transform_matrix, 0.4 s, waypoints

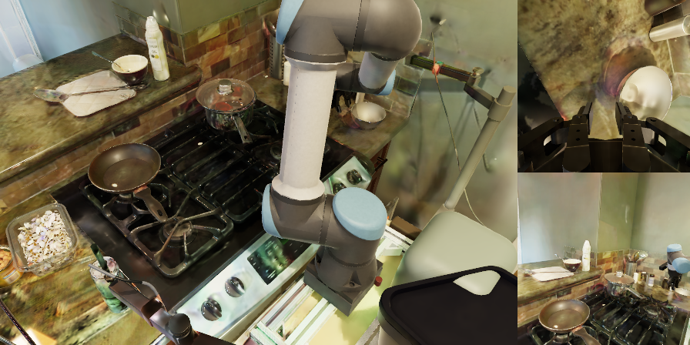R 452 336 320, 38 -10 -92, 85 -36 39, 27. Camera -534 -210 1052, 52 50 -69, 69 -72 0
matrix: 0.372 0.846 0.381 0.452 0.926 -0.364 -0.097 0.336 0.057 0.389 -0.919 0.320; gripper: 0.027

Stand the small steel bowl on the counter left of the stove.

matrix: 0.342 0.863 0.372 0.495 0.940 -0.314 -0.135 0.306 0.001 0.396 -0.918 0.267; gripper: 0.028
